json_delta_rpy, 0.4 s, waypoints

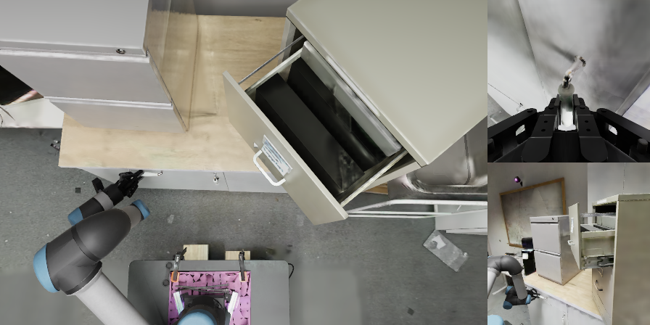R 515 275 -81, 65 -63 -42, 53 -1 85, 12. Camera 266 -135 1414, 20 0 -98, 1 -100 0

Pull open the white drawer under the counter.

{"arm": {"position": {"x": -18.1, "y": 1.0, "z": 2.0}, "rotation": {"roll": 0.0, "pitch": 0.1, "yaw": 0.1}, "grip": 0.00}}
